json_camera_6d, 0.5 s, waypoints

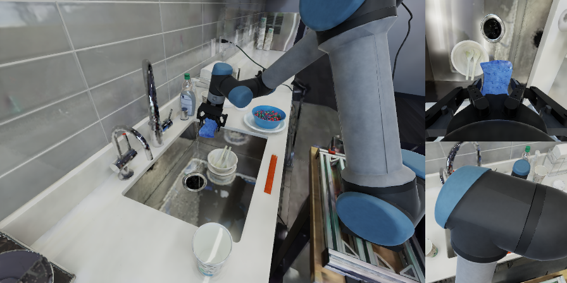R -15 -69 903, -18 71 68, -95 -31 6, 71. Camera 698, 4 -80 -60
{"arm": {"position": [-0.015, -0.069, 0.903], "rotation": [-0.255, 0.634, -0.730, -0.949, -0.308, 0.064], "gripper": 0.071}}

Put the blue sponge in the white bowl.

{"arm": {"position": [0.047, 0.066, 0.954], "rotation": [-0.409, 0.650, -0.641, -0.908, -0.359, 0.215], "gripper": 0.032}}
